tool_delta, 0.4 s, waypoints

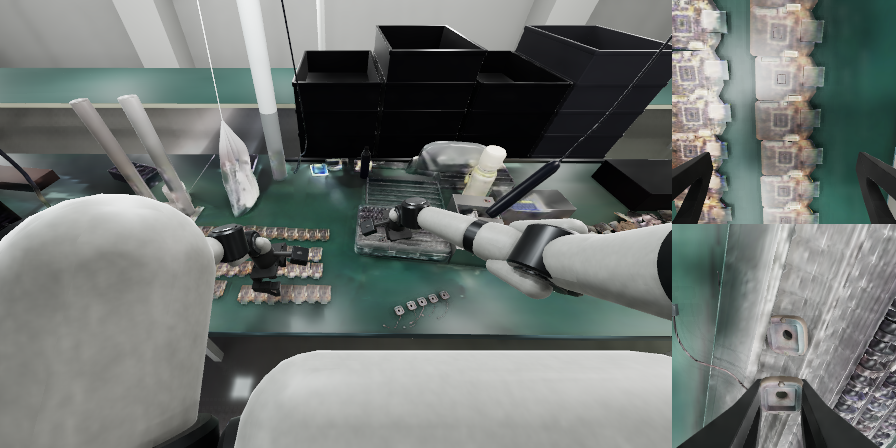R 184 628 549, 3 96 26, -15 -26 95, 22. L -157 609 377, 21 98 0, -2 0 -100, 89. Base. Camera 694, 0 72 69, 100 0 0

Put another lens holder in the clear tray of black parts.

R506501493498501499536 L500500500500500500500 B500500500
